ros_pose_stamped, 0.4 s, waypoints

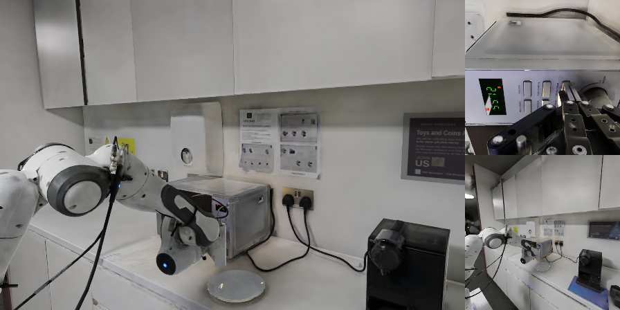R 780 -45 123, 98 18 -6, -5 -3 -100, 0. Camera -122 -770 564, 80 59 -13, 59 -81 -2
pose: {position: {x: 0.7802, y: -0.0454, z: 0.1228}, orientation: {x: -0.564, y: 0.460, z: -0.443, w: 0.523}}
gripper: {position: 0.0003}

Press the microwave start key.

pose: {position: {x: 0.6991, y: -0.0421, z: 0.1469}, orientation: {x: -0.558, y: 0.465, z: -0.437, w: 0.530}}
gripper: {position: 0.0441}
